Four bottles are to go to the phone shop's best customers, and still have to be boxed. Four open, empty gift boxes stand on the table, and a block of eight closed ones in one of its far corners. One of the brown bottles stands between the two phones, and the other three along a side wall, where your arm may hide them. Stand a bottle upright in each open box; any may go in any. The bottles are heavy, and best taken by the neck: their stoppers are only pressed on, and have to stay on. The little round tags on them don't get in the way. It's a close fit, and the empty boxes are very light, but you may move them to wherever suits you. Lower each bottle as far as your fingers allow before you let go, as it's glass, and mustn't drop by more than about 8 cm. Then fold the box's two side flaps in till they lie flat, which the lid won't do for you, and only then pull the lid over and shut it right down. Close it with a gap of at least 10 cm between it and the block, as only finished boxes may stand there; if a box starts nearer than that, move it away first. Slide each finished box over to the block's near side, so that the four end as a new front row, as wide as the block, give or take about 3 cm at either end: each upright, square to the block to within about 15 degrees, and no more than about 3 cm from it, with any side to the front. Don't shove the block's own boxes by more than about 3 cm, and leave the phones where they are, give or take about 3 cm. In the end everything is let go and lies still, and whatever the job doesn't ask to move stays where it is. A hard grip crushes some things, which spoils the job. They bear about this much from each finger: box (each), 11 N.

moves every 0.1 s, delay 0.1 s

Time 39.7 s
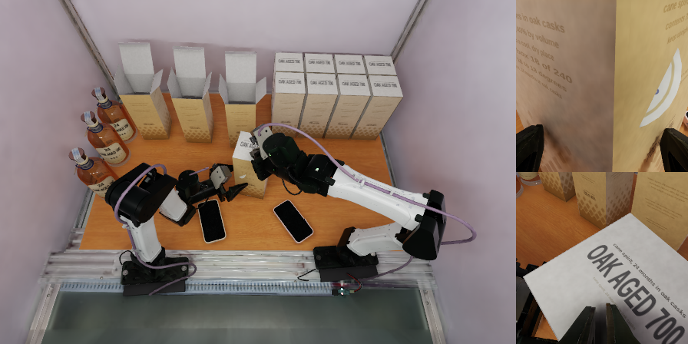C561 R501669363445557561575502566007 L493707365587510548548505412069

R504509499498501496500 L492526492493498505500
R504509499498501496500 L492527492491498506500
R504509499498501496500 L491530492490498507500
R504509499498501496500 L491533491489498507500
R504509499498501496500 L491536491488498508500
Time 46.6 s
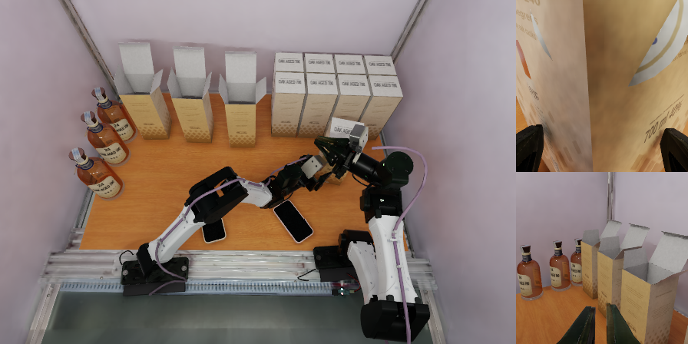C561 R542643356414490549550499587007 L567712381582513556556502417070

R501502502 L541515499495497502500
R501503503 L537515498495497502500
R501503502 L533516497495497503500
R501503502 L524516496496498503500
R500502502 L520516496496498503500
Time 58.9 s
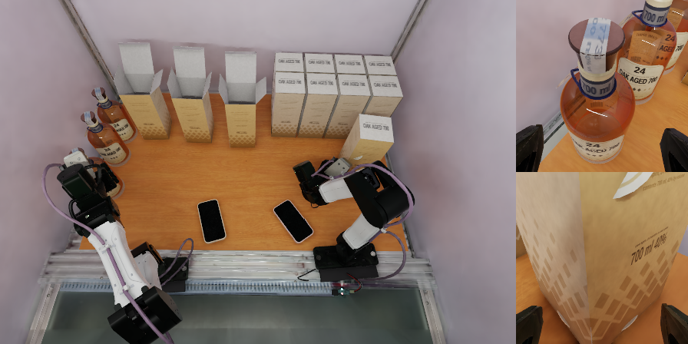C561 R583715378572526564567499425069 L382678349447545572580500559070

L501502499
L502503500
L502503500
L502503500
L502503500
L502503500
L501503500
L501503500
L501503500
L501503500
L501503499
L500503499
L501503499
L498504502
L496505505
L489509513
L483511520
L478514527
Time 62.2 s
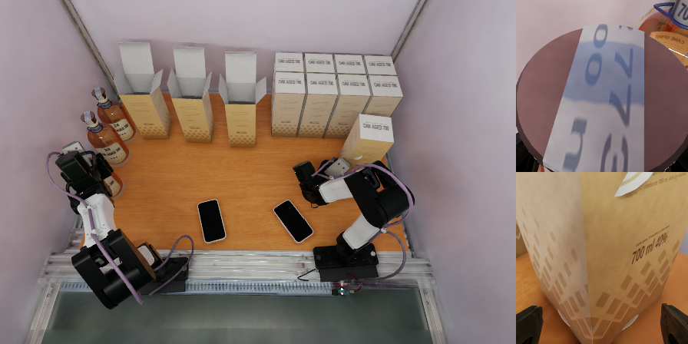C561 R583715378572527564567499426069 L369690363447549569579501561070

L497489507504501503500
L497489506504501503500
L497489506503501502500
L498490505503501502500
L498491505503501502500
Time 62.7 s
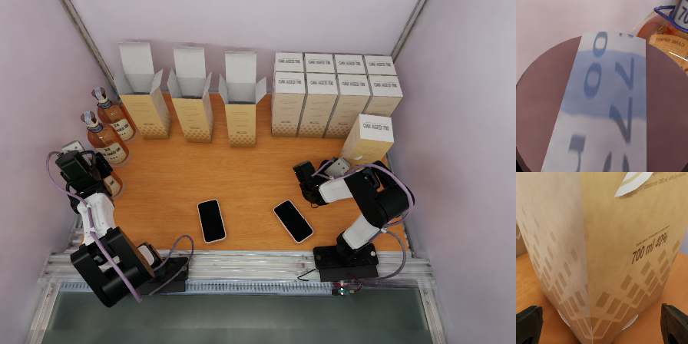C561 R583715378572527564567499426069 L369690364447548569579500561070

L498492504502501502500
L499493503
L499496502
hold
hold
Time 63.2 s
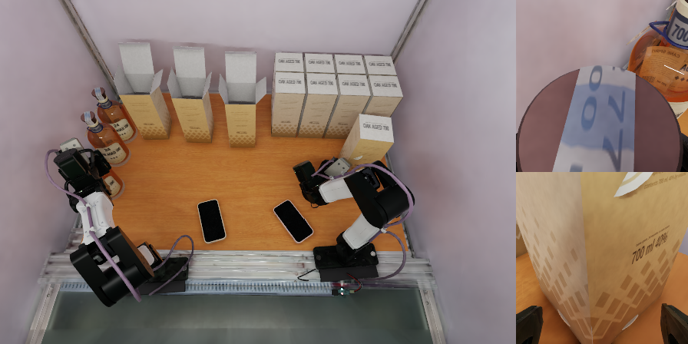C561 R583715378572527564567499426069 L368687365446546571580501560070

L500502499
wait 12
L501501500500500499460
L501501500500500499460
L501501500500500499460
L501501500500500499467
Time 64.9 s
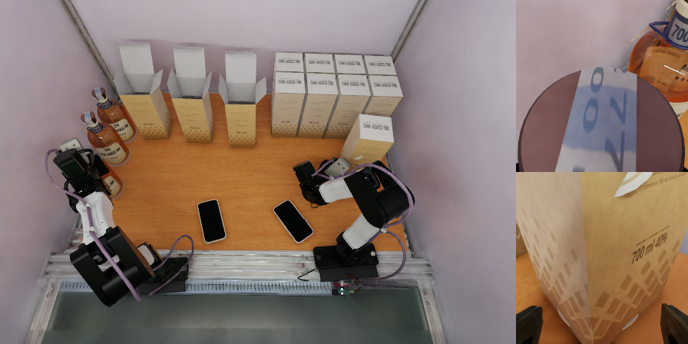C561 R583715378572527564567499426069 L368687365446546571580501560033

L501501500500500499468
L501501500500500499468
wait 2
R502501502 L498487501504500503490
R504502503500500499500 L495472503508500506490
R509504508501500498500 L495467494507500506490
R513506512502500497500 L495463486506500505490
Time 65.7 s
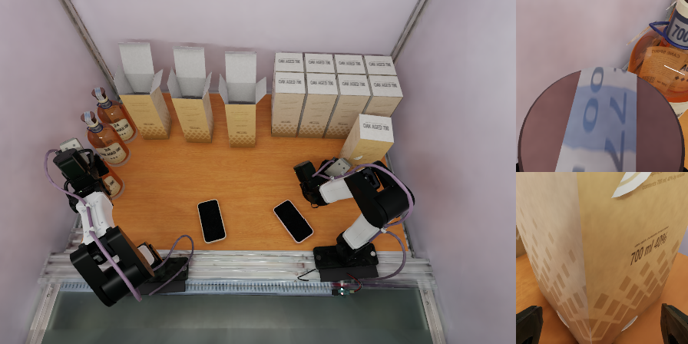C561 R583715378572526564567499425069 L368687365447546571580501560033

R517508518503499497500 L495462473505500505490
R517507523505497497500 L496462465504500505490
R517500528507494498500 L497457462505501507490
R519495529507492498500 L498452463505502508490
R514491523506493499500 L499452479507504510490
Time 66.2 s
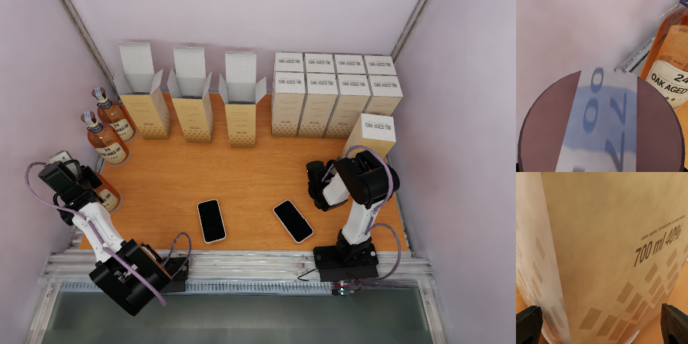C561 R591720382573524564567496426069 L367687350447553566577498563033

R514488523506492499500 L500441485508506511490
R513489524505492499500 L501431489509507513490
R512491522505492500500 L501427491511507514490
R513491524505493500500 L507420495512508516490
R512491527505494500500 L517419500513510515490
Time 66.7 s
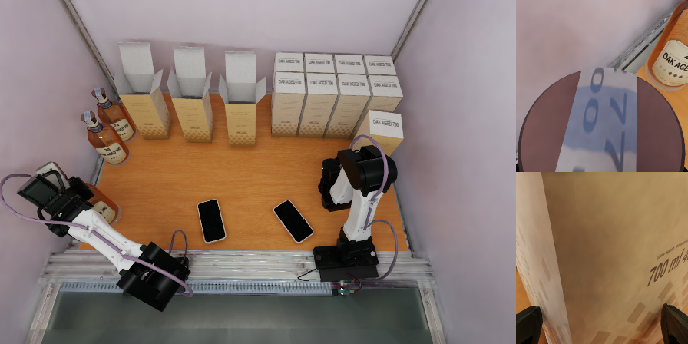C561 R598720388570522568571497429069 L369681339449557564576495565033

R508492524505495500500 L516430506512510514490
R505492524505496500500 L514438507512509513490
R505492523504496500500 L519441510512510513490
R507492525504496500500 L526439513512511512490
R510492527505496500500 L534431515514512513490
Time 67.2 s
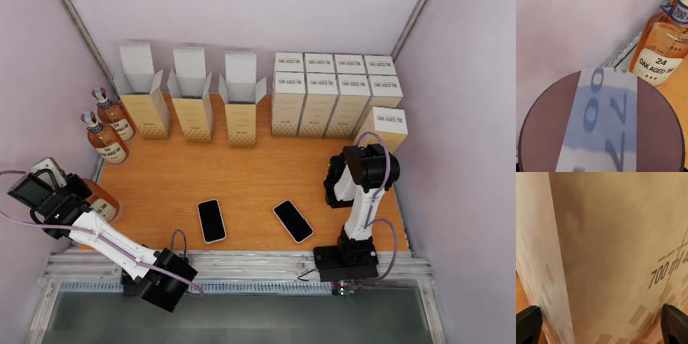C561 R602719392568522570572497430070 L375672337454556569580492560033

R506493523504496500500 L527434515515510515490
R505493522504496500500 L527435515516509513490
R505493521504496500500 L527438514516508511490
R507493523504497500500 L532435516516508509490
R505494521504497500500 L525438514516506510490
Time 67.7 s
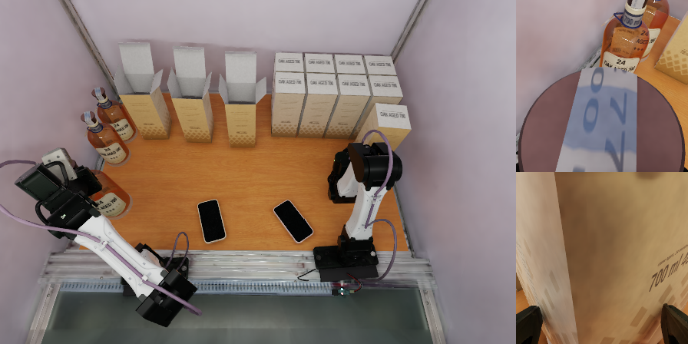C561 R605719396568522570572498431070 L387663341463554576587491549033

R504494520504497500500 L525436512518504510490
R504495519503497500500 L524436510518503509490
R506494520503497500500 L527433512518504509490
R505495518503497500500 L521436510519503508490
R503495517503497500500 L519434510521501508490
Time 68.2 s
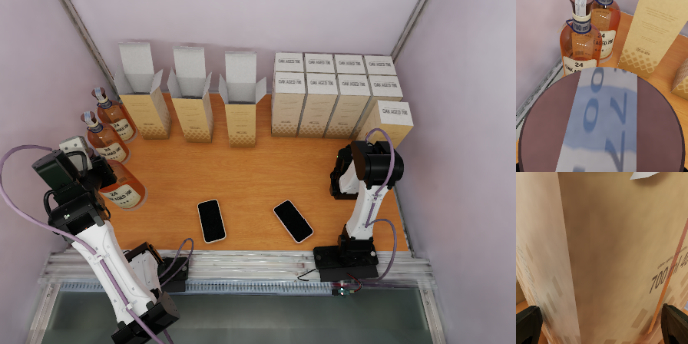C561 R608719400568521570572499431070 L401655345473552581592489537033

R502495515503497499500 L519434511521500506490
R502495515503497499500 L525429512522501506490
R502495514503497499500 L519431511523500505490
R501495514503497500500 L516430511524498503490
R501495513503498500500 L516431511524497501490
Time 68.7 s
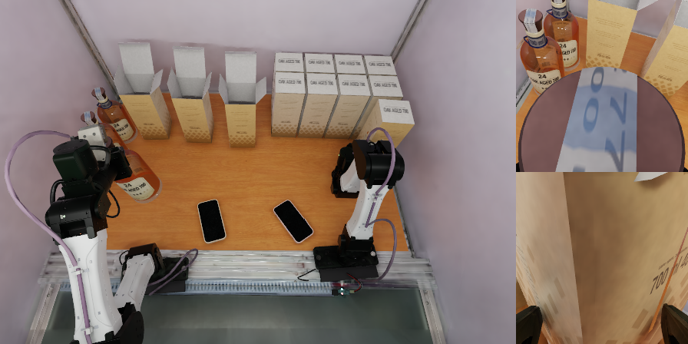C561 R609718401568521570572498431070 L414647348483549585596490525033

R500495512503498500500 L520427513524497501490
R500495512503498500500 L516431512525497499490
R498494509503497500500 L514430512526496496490
R495493506503498500500 L513430511525495495490
R493493502503498500500 L520424511526497495490
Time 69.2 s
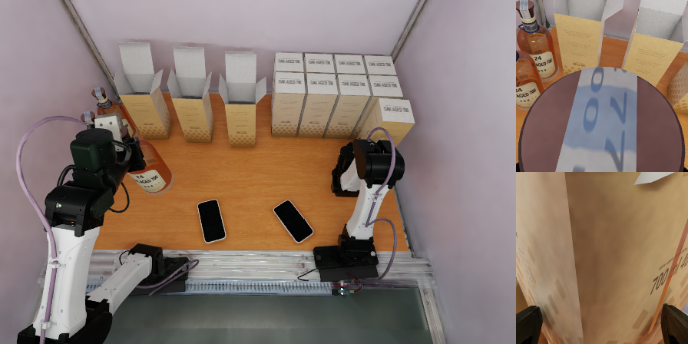C561 R609718402568521570572498431070 L425641352489548587598493516033

R493493501503498500500 L515428510526497493490
R495493501503498500500 L503437508525493492490
R489490496502498500500 L502439508524492491490
R484488491502498500500 L511432510524495492490
R480485486 L525425512525499490490
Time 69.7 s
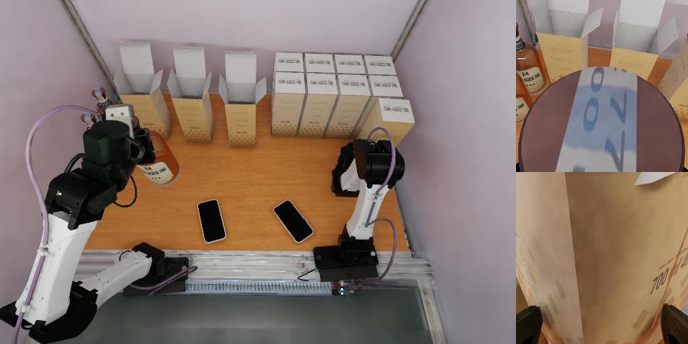C561 R608718402567521571573498432070 L434634354493544590599495511033

R485487487 L518430510525498488490
R493491488 L504438506523494487490
R493491484500502500500 L503438508523494487490
R488489479499501500500 L511431511523495487490
R483484476 L520427514524498486490
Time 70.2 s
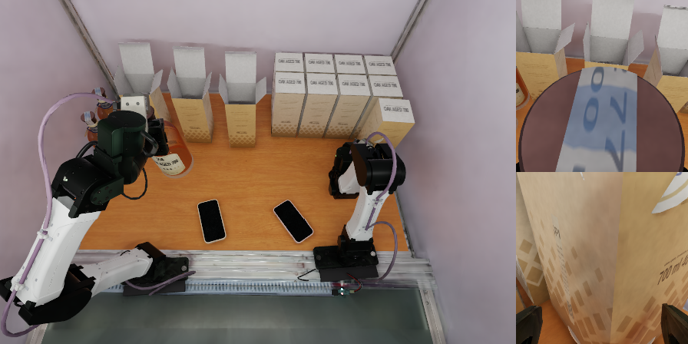C561 R603715399565521573575498434070 L443627357499540592600495503033

R483473476500497501500 L525430518524500485490
R485469476499495501500 L522434522523500484490
R489473477497495501500 L515436520523498484490
R489472482496492501500 L513436522523499484490
R487479485492489500500 L512437522524500483490
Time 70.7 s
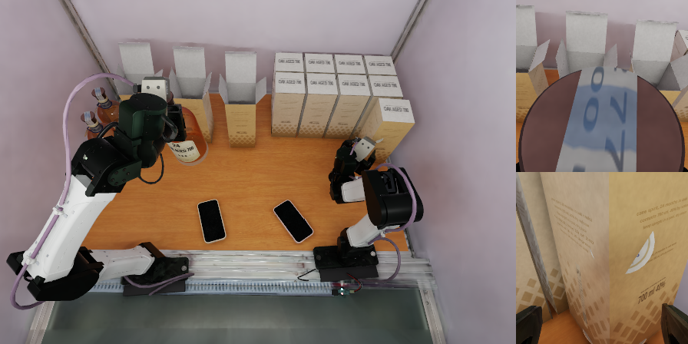C561 R598699393561517578579503438070 L454623365505538592600494497033

R486478485490486500500 L511438524524501484490
R489487489491488500500 L506438519524500484490
R489485491490487499500 L506437520524500485490
R487483494489486499500 L508436520524501485490
R487472493490485499500 L509436524525502484490
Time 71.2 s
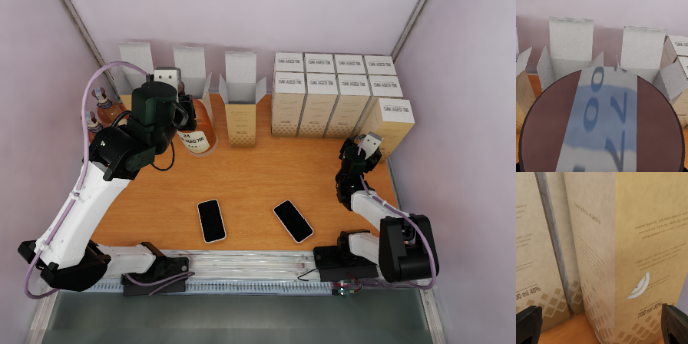C561 R594688389550520585586502449070 L459623372508538592600492494033

R489474494494488499500 L507435520525501484490
R489476494493488499500 L508433520525501484490
R488482493491487499500 L509431520526502485490
R487473492492485500500 L511431523526502485490
R489474493496488500500 L507429518526501485490
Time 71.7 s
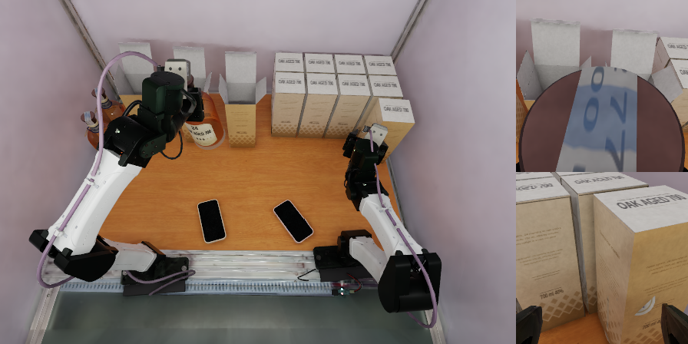C561 R591675387538523590592500461070 L463625380513538592599491490033

R491487495496491500500 L502427510526500485490
R493506499494494499500 L498424502526499485490
R496510500495496499500 L495422499527498485490
R498504501498498499500 L494422499527498485490
R498501501 L494425499526497485490
